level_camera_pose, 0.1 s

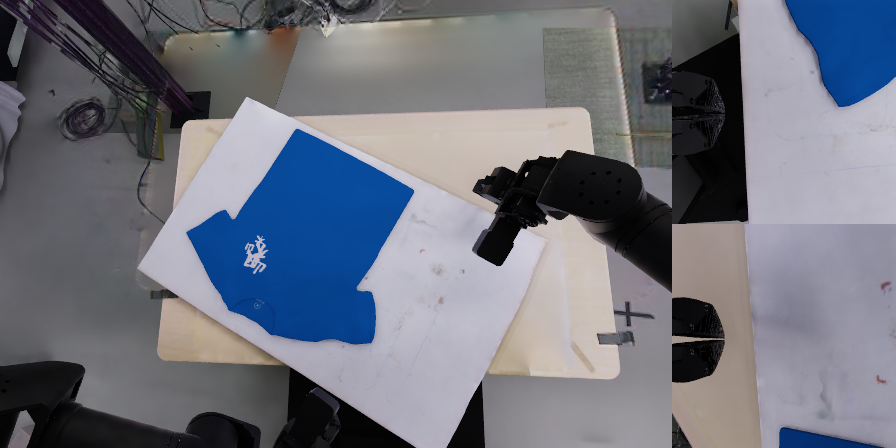R 213 811 231, -9 96 27, -86 -21 46, 0. L -106 807 -214, 24 96 14, 83 -13 -54, 0. Camera 881, -12 97 20, 99 12 0
R553703308491596527414479546000 L474702197524596514583487446000

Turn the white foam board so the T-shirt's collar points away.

R553703309492596528413479545000 L475702195524596514584486447000
